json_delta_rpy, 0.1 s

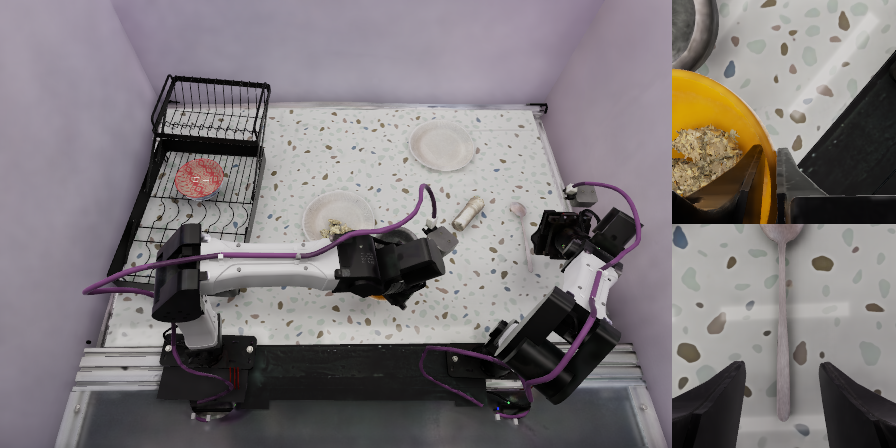R 264 -430 99, 79 2 -61, 1 -100 -1, 43. L 102 -96 166, 37 -47 -80, -73 -68 6, 8. Camera -195 32 942, 49 1 -87, 4 -100 1

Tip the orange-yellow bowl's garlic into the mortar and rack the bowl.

{"left": {"position": {"x": 1.7, "y": -5.4, "z": 0.8}, "rotation": {"roll": -0.2, "pitch": 1.2, "yaw": 0.0}, "grip": 0.00}}
